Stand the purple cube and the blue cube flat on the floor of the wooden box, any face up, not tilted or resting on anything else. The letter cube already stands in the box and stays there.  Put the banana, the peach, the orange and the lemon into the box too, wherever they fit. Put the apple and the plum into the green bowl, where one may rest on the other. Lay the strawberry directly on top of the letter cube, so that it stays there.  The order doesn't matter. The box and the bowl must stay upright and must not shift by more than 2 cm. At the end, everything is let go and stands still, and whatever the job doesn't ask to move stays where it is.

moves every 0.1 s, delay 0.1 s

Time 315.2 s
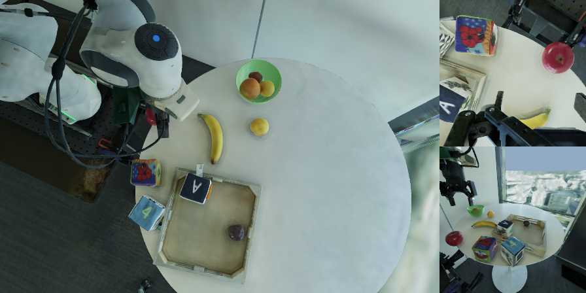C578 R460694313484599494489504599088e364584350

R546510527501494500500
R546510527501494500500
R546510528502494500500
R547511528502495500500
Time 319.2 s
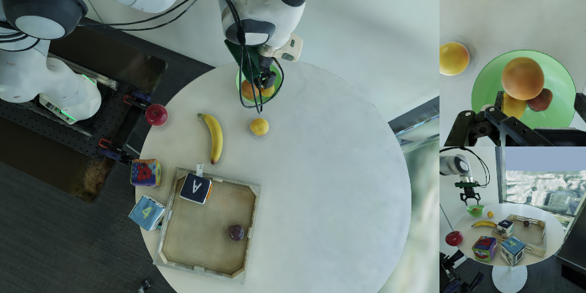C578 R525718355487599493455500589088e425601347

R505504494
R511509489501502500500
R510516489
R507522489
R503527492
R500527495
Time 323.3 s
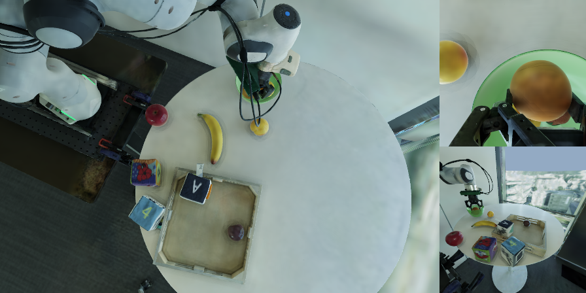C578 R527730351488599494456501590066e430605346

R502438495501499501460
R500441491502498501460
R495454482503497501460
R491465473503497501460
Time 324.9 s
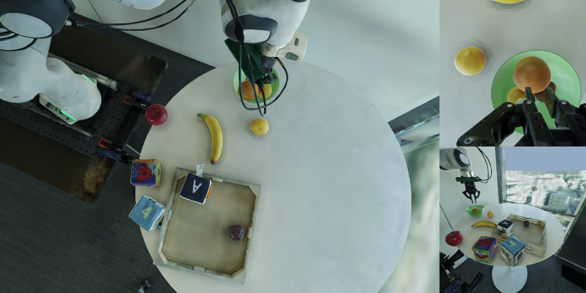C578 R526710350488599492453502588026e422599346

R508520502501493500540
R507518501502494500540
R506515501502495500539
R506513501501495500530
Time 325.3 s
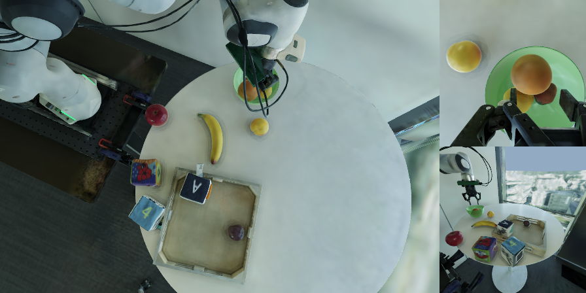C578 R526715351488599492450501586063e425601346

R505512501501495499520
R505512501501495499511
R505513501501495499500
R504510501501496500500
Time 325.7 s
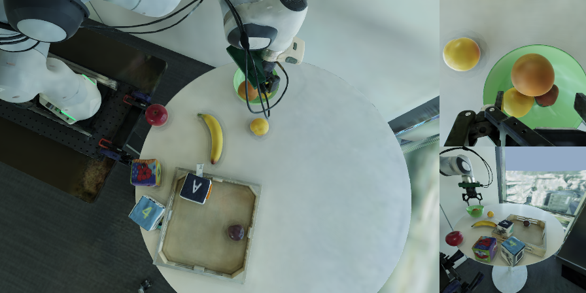C578 R527718351488599492448500585088e426602346

R503508501501496500500
R503505501501497499500
R504503501501497499500
R504502501501497499500
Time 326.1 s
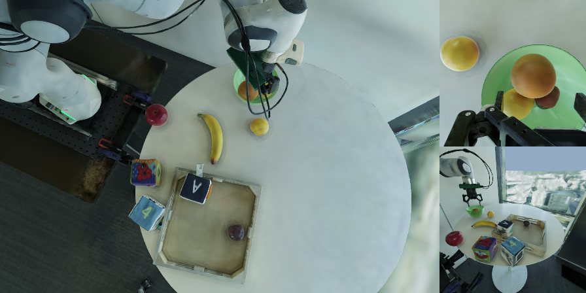C578 R527720351487599492447500585088e427603346

R503502501501497499500
R503502500
R502502500
R501502499
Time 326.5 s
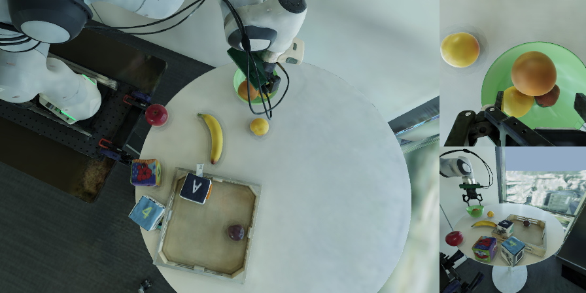C578 R527720351488599492445500584088e427603346

hold
hold
hold
hold
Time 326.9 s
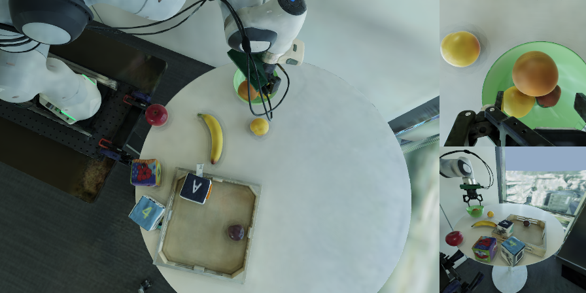C578 R528721351488599493445500583088e427603346

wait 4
R496501499500502500500
R493503498500504500500
R492508498500504500500
R492512498500503500500
R493518498
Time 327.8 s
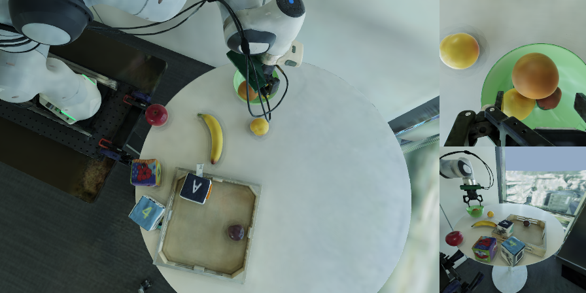C578 R527722351488599493445500584088e427603345

R494520499
R495521498
R497519498
R498516497499503500500
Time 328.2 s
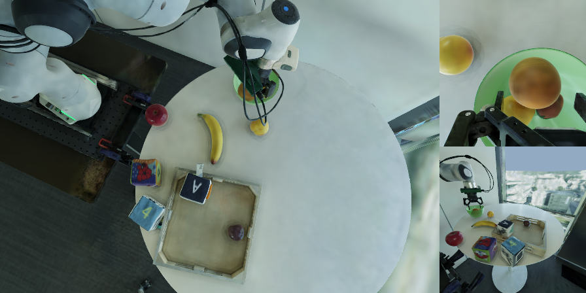C578 R525727351488599494445499584088e428604345

R499511497499503500500
R499509497498503500500
R499508497498503500500
R499508497498503500500
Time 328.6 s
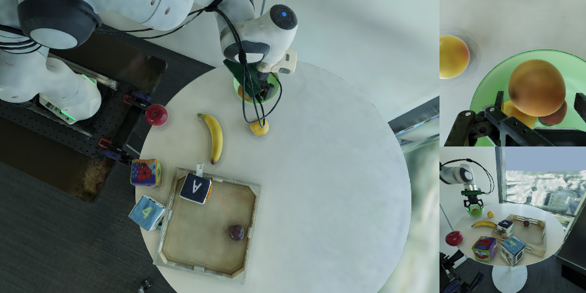C578 R525731351488599494445499584088e429605345

R499507498
R499505498
R499504498
R499502497
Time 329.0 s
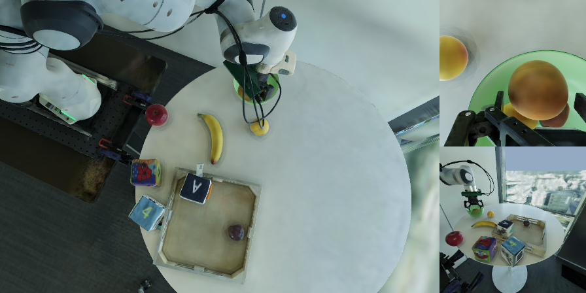C578 R524733350488599493446499584088e430606345

R499501497
R499501497
R499501497
R499501498
R499500499499501500460
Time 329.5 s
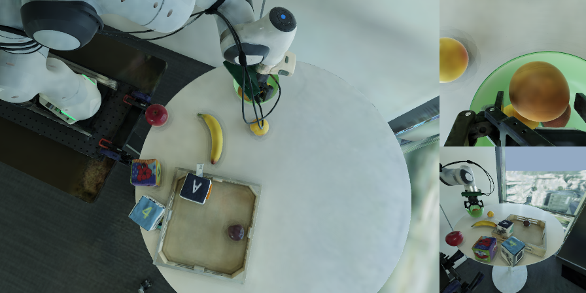C578 R524733350488599493447499585088e430606345

R500499500500500500460
R500498501500500500460
R500497501500500500460
R500497501500500500460
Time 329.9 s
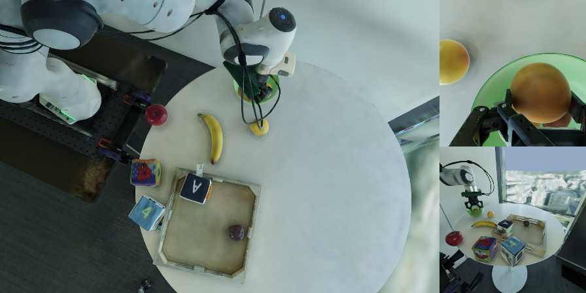C578 R524733350488599493447500585068e430606345

R500497501500500500460
R500497501500500500460
R500497501500500500460
R500497501
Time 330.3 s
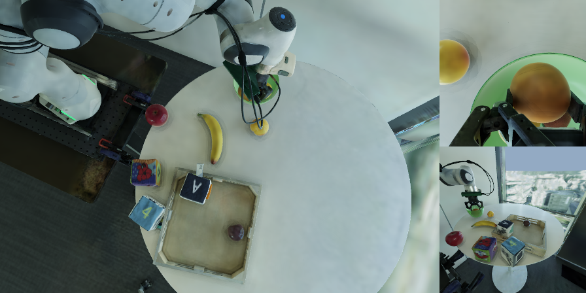C578 R524733350488599492447500585067e430606345

R500497501
R500497501
R500498501
R500498501
R500498500
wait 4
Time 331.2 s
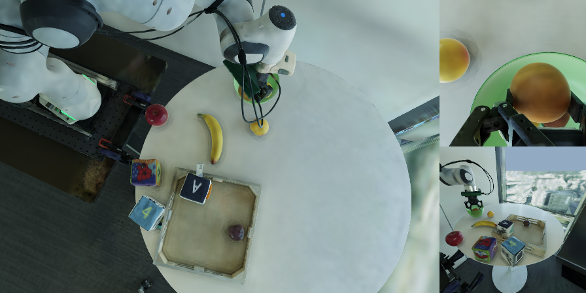C578 R525732350488599492447500585067e430605345

hold
R500490500
R501481501
R502460502
R504443502
R501439497501499500490
R498443492
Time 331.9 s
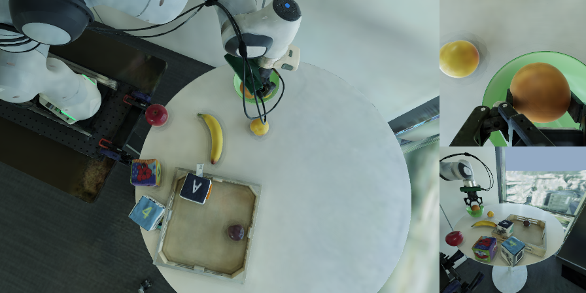C578 R526722349489599491448502585067e426602345

R491455482503497500490
R487466473503497501490
R482478464504497501490
R478486459504497501490
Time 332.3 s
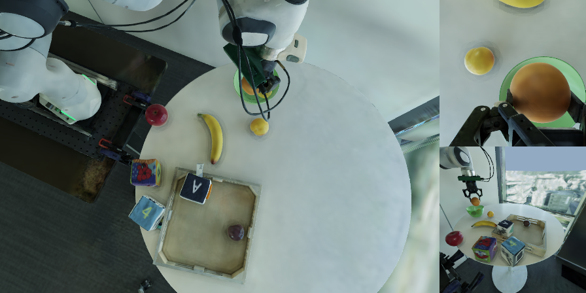C578 R525707344490599491448503585067e419597345

R476491459503496500490
R474495459503496500490
R474497460503496499490
R475499462503496498490
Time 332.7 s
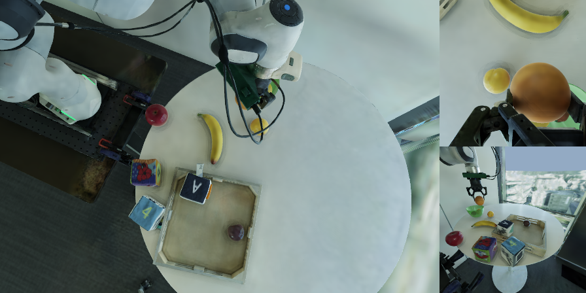C578 R519703330489599491447501585067e414594342

R477501461503496498490
R477503461503496497490
R478504461503496497490
R479505461503495497490
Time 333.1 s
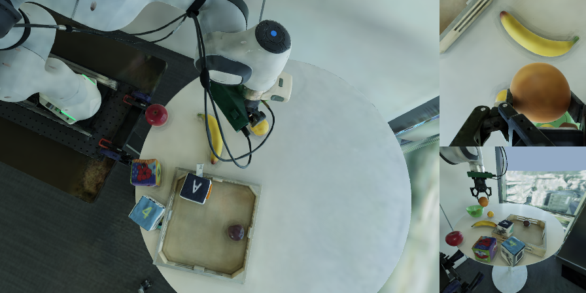C578 R513703317489599492445501584067e409592340

R479505460503495497490
R480505461503495497490
R480505461503495497490
R480505461503495496490
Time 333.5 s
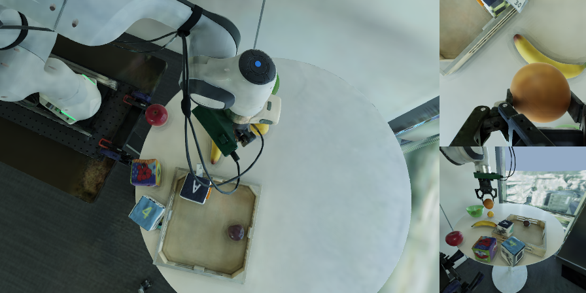C578 R506704303490599493443500582067e406590338

R481504461503496496490
R480504460503496496490
R481504460503496496490
R481504460502495496490
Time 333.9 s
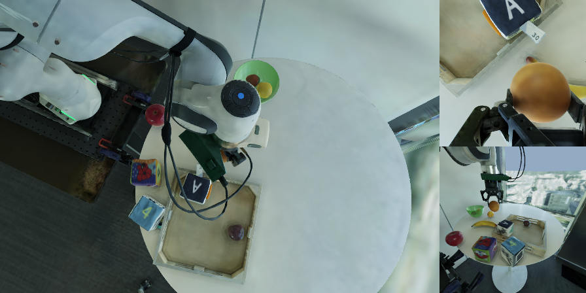C578 R500705290492600495442499581067e403590335

R482504460502495496490
R482505460502495497490
R483505461502495497490
R483505460502495496490
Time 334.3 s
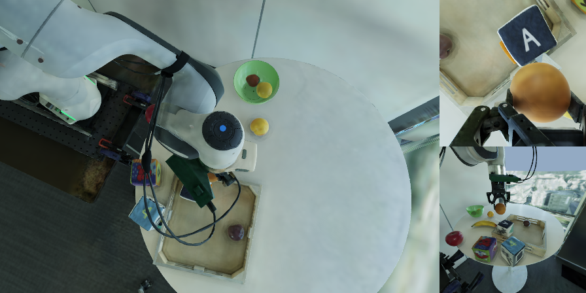C578 R493705277493600496440499580067e402589333

R484506459502495496490
R484507459502496496490
R485508457502496497490
R486509456502496497490
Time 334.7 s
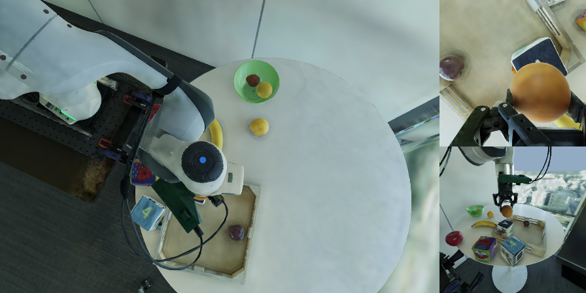C578 R486705265495600497439499579067e400589330

R488510456502495497490
R490511454502495497490
R491512452501495497490
R492513452501496497490
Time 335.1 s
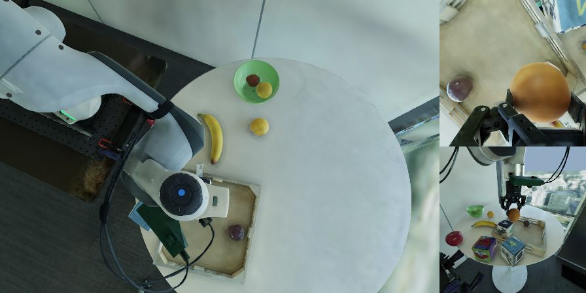C578 R479707253496600498437499578067e400590327

R492517451501496497490
R492519451501496497490
R492521452501496498490
R493525453501496498490
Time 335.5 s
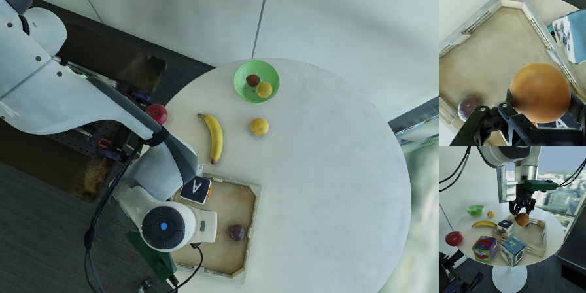C578 R473709240497600499436499577067e402592322

R494529454501496498490
R496535458501496497490
R497538463501496497490
R501532472501496498490
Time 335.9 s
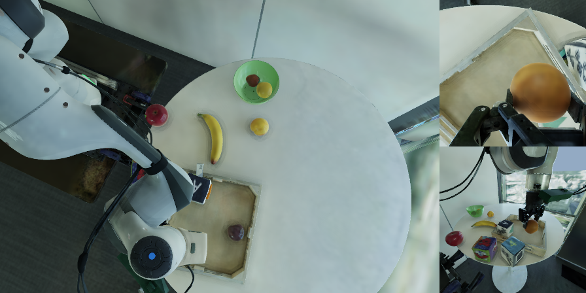C578 R468716229498600500435499576067e404596315

R504531479501497498490
R507528484500497498490
R508527487500497498490
R507525489500497498490
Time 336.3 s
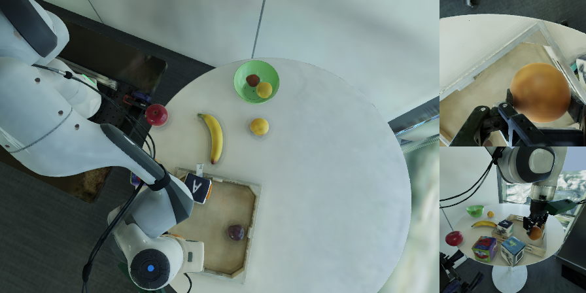C578 R466724225498600500434498575067e407600311

R507522490500498497490
R507519491500498497490
R506517492500498497490
R506516493501498498490
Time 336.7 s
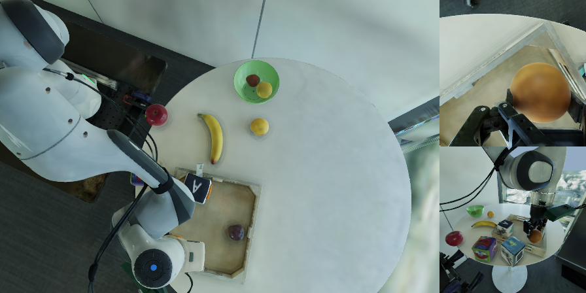C578 R466728224498600500434499575067e409602309

R507515493501498498490
R507515493501498498490
R507515493500498497490
R507513493500498497490
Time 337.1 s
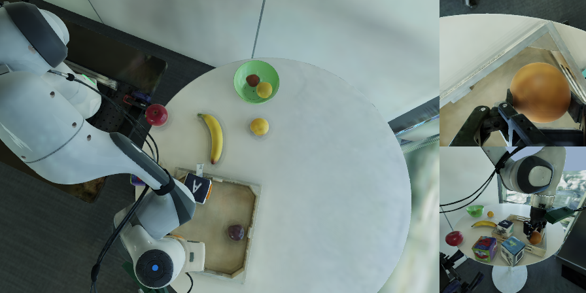C578 R466731224497600500434498575067e410603308

R507511494500497497490
R507509495501497497490
R507508495501498497490
R507508495501498497514
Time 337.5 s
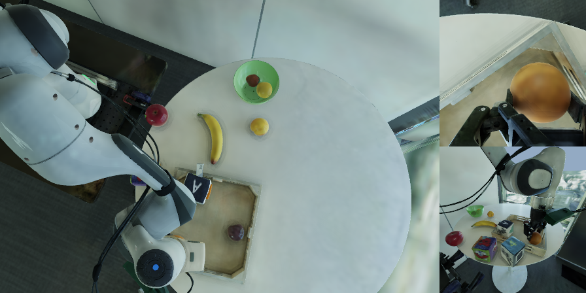C578 R466732224498600500434498575067e410604307

R507508495500498498513
R506507495500498498513
R504506496500499499507
R503504498
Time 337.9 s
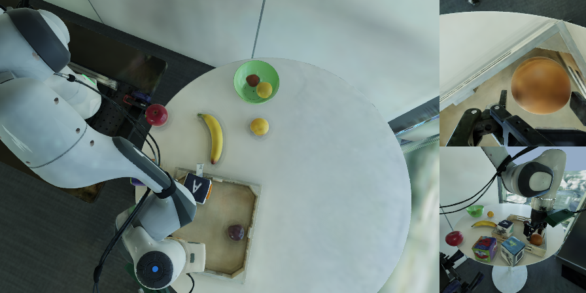C578 R467733223499600500433499574080e411604306

hold
hold
hold
R499498501
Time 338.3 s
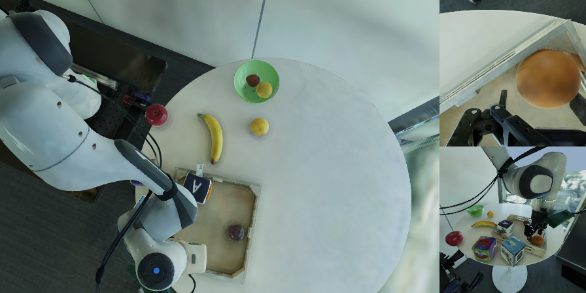C578 R468734222500600500432500574080e411605305

R499499501
R498499501
R498499501
R498499501
R498499501
R498499501
R498499501
R499499501
R499499501
R499499501
R499499501
R499499501
R499499501
R499499501
R499499501
R499499501
R498499502
R498499502
R499499502
R499500501
hold
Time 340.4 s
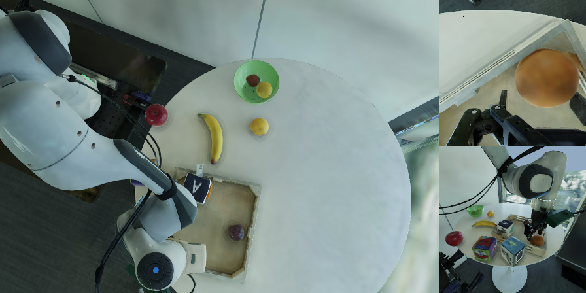C578 R468734222500600500432500574080e411605306

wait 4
R501486501
R501471502
R505461510501502499494
R507456519502504499494
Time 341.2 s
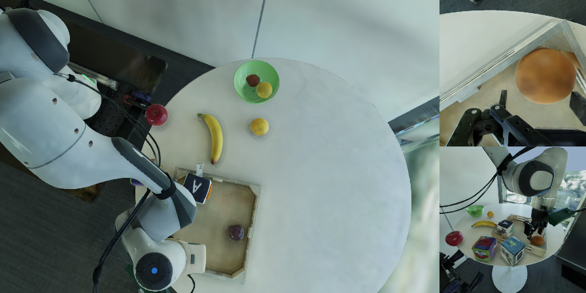C578 R468730222500600500433500574079e410604307

R511462531502506499489
R514470540502507499494
R515478545503507498495
R516484548503508498500
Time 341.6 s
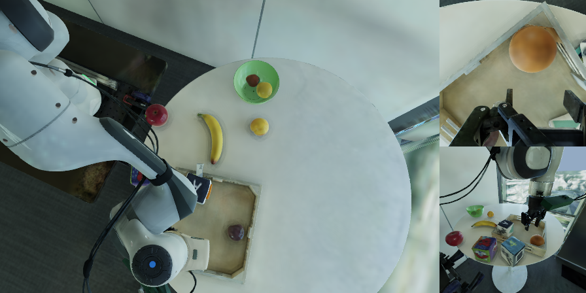C578 R472719229502600501437501578067e406598313

R516487549503509498500
R516489548503509497500
R517490548503510496500
R518491547503510496500
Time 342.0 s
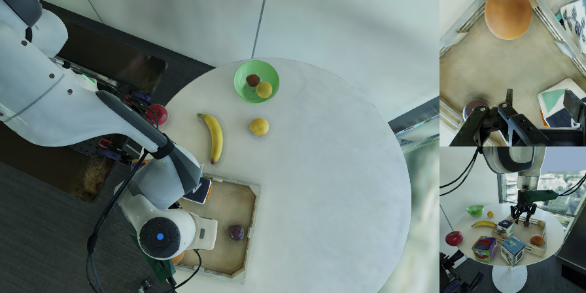C578 R477715243504600503444499583067e404594320

R519492546502511496500
R520493545501511495500
R521495545501511495500
R521495545501511494500
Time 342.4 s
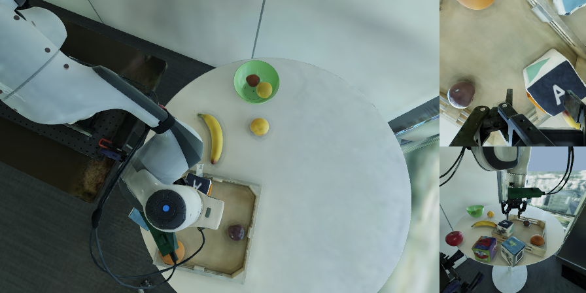C578 R482713257507600506452499588067e401591325

R520495545501512494500
R520495545501512494500
R520494544501512495500
R521494544501512494500
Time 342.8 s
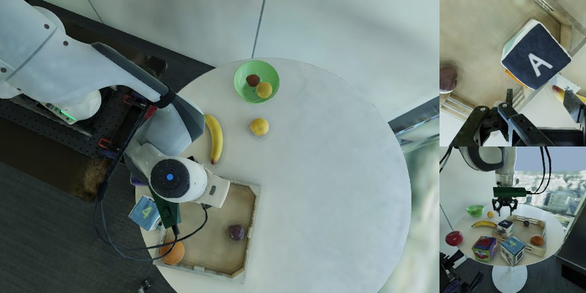C578 R488713271512599506463499593067e399589330

R521493544501512494500
R521494543501512494500
R521494544500512494500
R521494544500512494500
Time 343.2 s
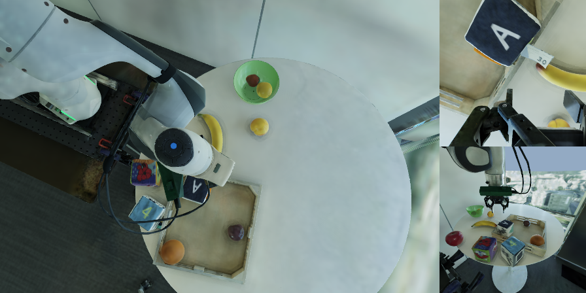C578 R494712284517598506474499596067e396587335

R521494544500512494500
R521493544501512494500
R521493544501513494500
R521493543500512494500
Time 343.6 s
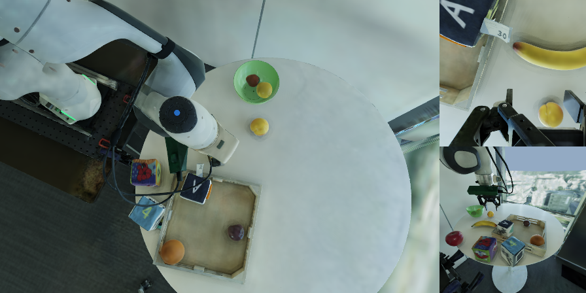C578 R500711298523597504485499599067e395586339

R522493543500512494500
R522493543500512494500
R521493542499511495500
R521494542499511495500
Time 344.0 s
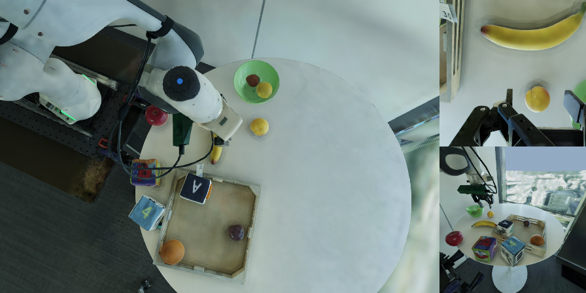C578 R506710311528596502498499600067e394586342

R522494542498511495500
R522495542499510495500
R523496542499510495500
R524498542499510495500
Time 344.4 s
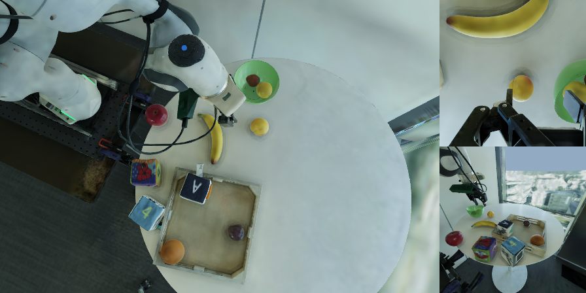C578 R511709324532595498509500600067e394586344

R525499542499509496500
R527504542499509496500
R531507542500508496500
R534508542500508496500
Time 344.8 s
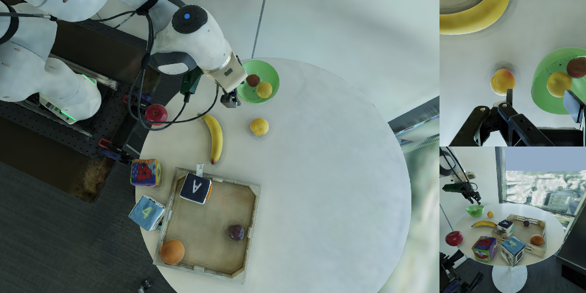C578 R515708337535593493518501598067e396586346

R530507529501506497500
R531510524501505497500
R530511519500504498500
R530512518500504498500
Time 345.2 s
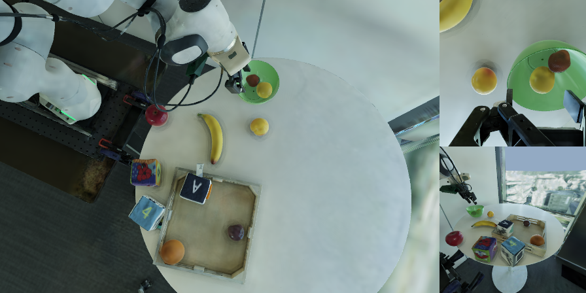C578 R520710347537592491525500597067e400588346

R527511514500503498500
R525513510
R523513505
R522513503499501499500
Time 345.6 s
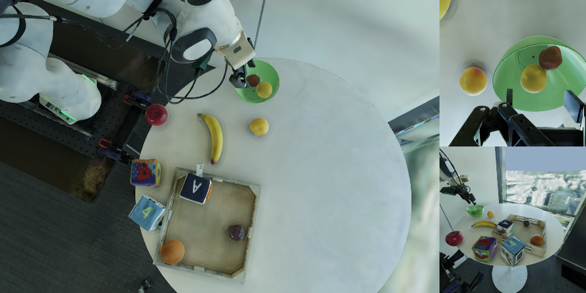C578 R523712352538592490528500596067e405589346

R521512503
R521512503
R520511504500501499500
R519510503
